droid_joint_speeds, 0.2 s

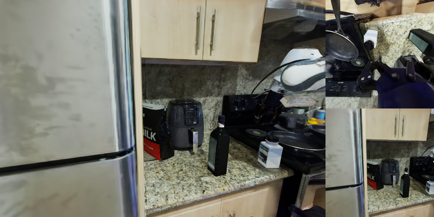R joints -3 -46 -14 -158 -12 134 3, 381 -109 223, 34 -6 -94, 20 98 1, 70. Camera -61 614 439, 91 -36 -22, -37 -93 0

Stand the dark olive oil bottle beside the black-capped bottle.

[0.40, -0.14, 0.31, 0.10, 0.18, -0.09, 0.08, 0.21]
